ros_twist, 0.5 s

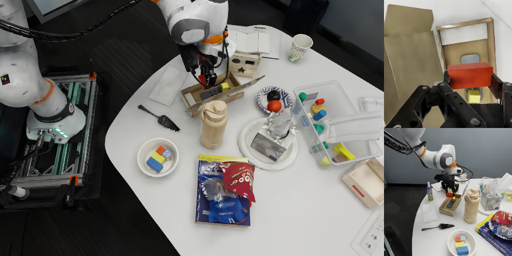R 557 101 149, -4 -6 -100, -21 98 -5, 58. Camera 468 -508 918, 3 46 -88, 100 -6 0

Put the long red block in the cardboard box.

twist: {linear: {x: 0.085, y: 0.053, z: -0.024}, angular: {x: 0.01, y: 0.05, z: 0.20}}
gripper: {position: 0.033}
